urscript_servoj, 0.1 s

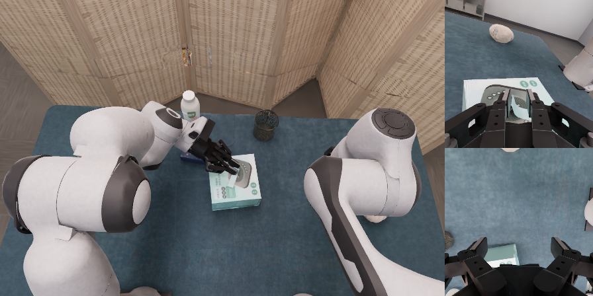R joints 1 -40 -1 -153 0 113 46, 332 -250 301, 0 0 -100, -100 1 0, 85. L joints 2 24 -9 -124 -61 104 81, 435 -11 141, -37 -84 -40, -91 24 33, 22. Camera 75 24 1047, 43 0 -90, 4 -100 2
servoj([0.0108, -0.7024, -0.0185, -2.6739, -0.0066, 1.9653, 0.7997]) # right
rq_move(0) # right
servoj([0.0400, 0.4144, -0.1653, -2.1715, -1.0628, 1.8162, 1.4108]) # left
rq_move(190) # left

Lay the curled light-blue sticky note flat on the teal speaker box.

servoj([0.0476, 0.3813, -0.1523, -2.1647, -1.0388, 1.7788, 1.3729]) # left
